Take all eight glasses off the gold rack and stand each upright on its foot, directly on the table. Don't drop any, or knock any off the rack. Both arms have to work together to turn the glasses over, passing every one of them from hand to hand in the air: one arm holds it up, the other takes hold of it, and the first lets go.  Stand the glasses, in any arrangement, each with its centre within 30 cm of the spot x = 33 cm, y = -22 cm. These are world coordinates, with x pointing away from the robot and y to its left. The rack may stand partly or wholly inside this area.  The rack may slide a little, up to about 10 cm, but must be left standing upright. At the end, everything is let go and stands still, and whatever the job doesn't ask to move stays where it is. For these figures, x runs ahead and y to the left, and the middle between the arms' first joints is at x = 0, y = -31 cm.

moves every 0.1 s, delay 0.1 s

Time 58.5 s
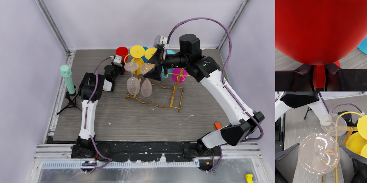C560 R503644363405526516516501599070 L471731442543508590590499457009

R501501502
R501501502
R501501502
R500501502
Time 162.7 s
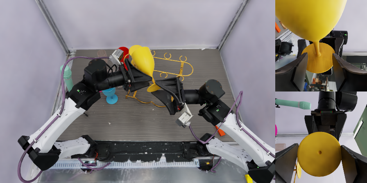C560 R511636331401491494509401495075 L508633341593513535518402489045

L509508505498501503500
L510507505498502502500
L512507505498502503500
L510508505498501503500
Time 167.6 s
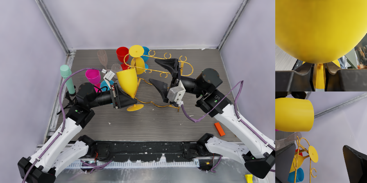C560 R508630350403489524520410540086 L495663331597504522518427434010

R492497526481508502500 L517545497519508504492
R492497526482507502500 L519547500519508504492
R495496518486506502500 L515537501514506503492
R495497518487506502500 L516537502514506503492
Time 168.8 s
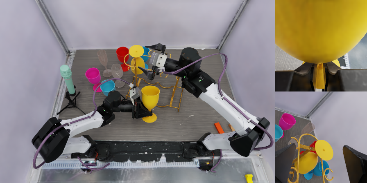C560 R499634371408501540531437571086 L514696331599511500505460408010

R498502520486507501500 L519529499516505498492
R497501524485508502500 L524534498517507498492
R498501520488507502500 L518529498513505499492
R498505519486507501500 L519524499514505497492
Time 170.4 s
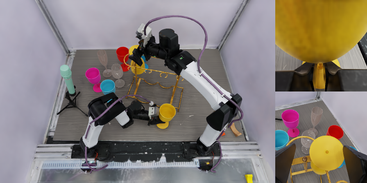C560 R490646393418523553550483585086 L534729332598512487487497401010

R504499506494504501500 L500500494501503498492
R504497507494504501500 L500502494500503498492
R504498509494504501500 L500505494
R503499509494504501500 L499506494
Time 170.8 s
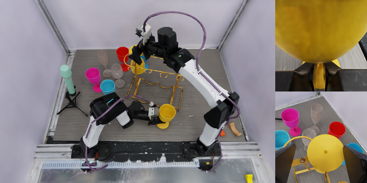C560 R491647395419526554553489584086 L534729332599511487487499401010

R504498506496503501500 L499503494
R504497503498502500500 L499500494
R504494501 L499499494
R503492500 L499500494
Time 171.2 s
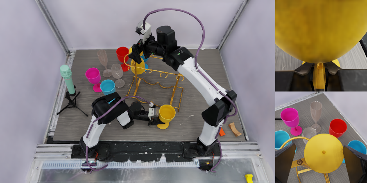C560 R491649396420528554554493584086 L534730332599510487487499401010

R503491501 L499500494
R503492501 L499501494
R503493501 L499501495
R502496501 L499501496
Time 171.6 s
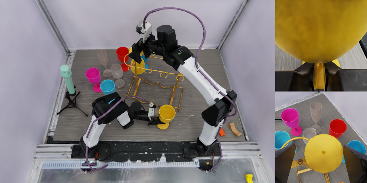C560 R491647396420527554555493584086 L534730332598510485485500401010

R502499501 L499501497
L499501498
L499501498
hold
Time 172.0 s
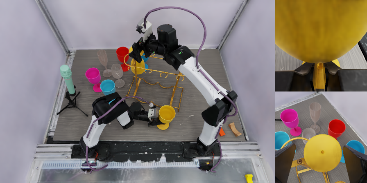C560 R491647397421527555555493583086 L534730331598509484484500401010

hold
hold
hold
hold
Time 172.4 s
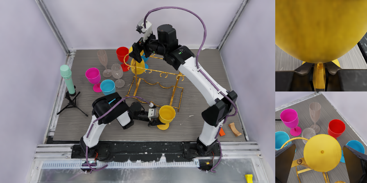C560 R491647397421527555555493583086 L534730331598509484484499401010

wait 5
R500506503499501499500
R501510506498501499500
R501513507497501499500
R500516507497501498500
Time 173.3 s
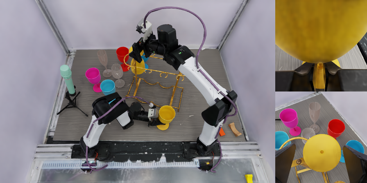C560 R492648397421528555556493583086 L534730331598509484484498401010

R499516504497501498500
R497516502497500498500
R497517501497500498500
R497518501496500498500
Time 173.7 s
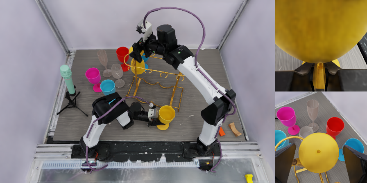C560 R492650399422529555556493583086 L534730331598510484484498401010

R497515501497500498500
R496510502
R497508501
R497506500
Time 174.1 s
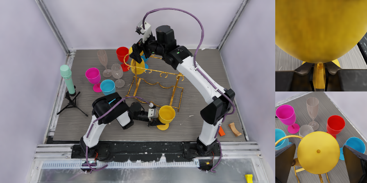C560 R492652399423531555556494583086 L534730331598510484484498401010

R498503499
R498502499
R498502499
R498502499
R498501499
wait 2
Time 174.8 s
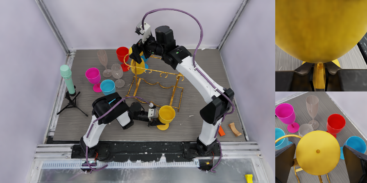C560 R492653399423532555556494582086 L534730331598510484484498401010

hold
hold
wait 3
R500500500500500501460
R500500500500500501460
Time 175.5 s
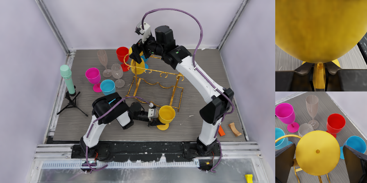C560 R492653400423532555556494582075 L534730331598510484484498401010

R500500500500500501460
R500500500500499501460
R500500500500499501460
hold
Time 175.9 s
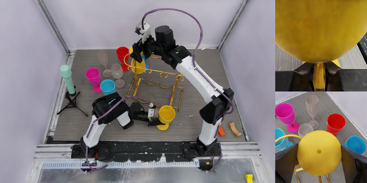C560 R492653400423532555556494582075 L534730331598510484484498401010

hold
R498500498
R502482497504500503490
R505465495507500505490
R506468501507501504490
R506470505506502504490
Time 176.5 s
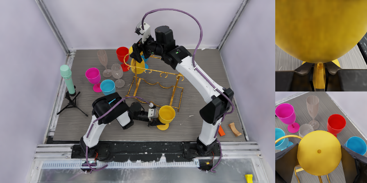C560 R491653400422531555556494583075 L534730331598510484484498401010

R505473506506502504490
R506478508505502503490
R506484510504502502490
R505484511504502502490
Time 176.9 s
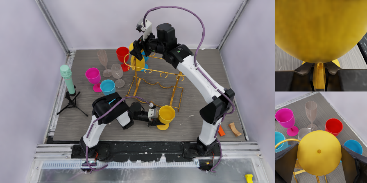C560 R492648401422528556557493582075 L534730331598510484484498401010

R504489512503502502490
R503494511
R502497511501502501490
R502495509
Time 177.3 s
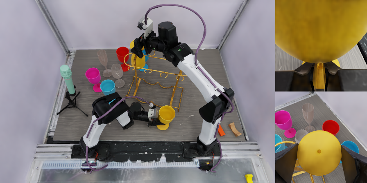C560 R493648403423527558558493581075 L534730331598510484484498401010

R501492507
R501490505
R502489504503501502490
R502489504503501501490
